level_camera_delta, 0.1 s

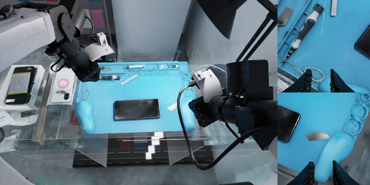R 175 451 209, -23 85 48, 89 -2 46, 24. L -140 457 313, 20 97 12, 60 -2 -80, 25. Camera 561, 1 87 48, 100 -2 0

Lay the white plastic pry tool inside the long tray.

R499496509503502503499 L525506524504498503499
